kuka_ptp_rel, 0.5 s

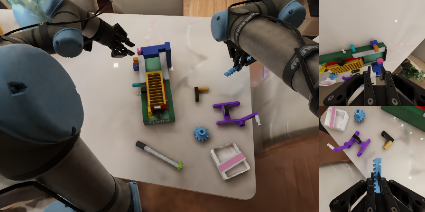R joints -67 -120 -82 -78 93 -117, 625 -167 107, -19 1 -98, 65 75 -12, 14. L joints -66 -105 -105 -59 54 -72, 627 265 169, 27 -51 -82, 96 16 22, 35. Camera 84 12 758, 45 15 -88, 16 -98 -8

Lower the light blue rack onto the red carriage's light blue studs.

R: PTP_REL {A1 0.23, A2 -1.14, A3 3.85, A4 -4.94, A5 2.61, A6 4.48}
R: GRIP(0.0)
L: PTP_REL {A1 -2.92, A2 4.02, A3 -3.86, A4 5.65, A5 2.99, A6 -1.90}
L: GRIP(35.6)
